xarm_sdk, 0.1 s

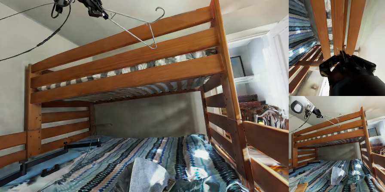R 255 -368 996, 76 -64 -10, 6 -9 99, 8. Camera -276 -405 513, 97 -22 11, -21 -97 -10
arm.set_servo_cartesian([255.4, -368.2, 995.8, 96.0, -1.5, 49.8])
arm.set_gripper_position(74)

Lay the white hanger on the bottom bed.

arm.set_servo_cartesian([265.7, -359.3, 957.4, 96.7, -1.9, 53.0])
arm.set_gripper_position(0)
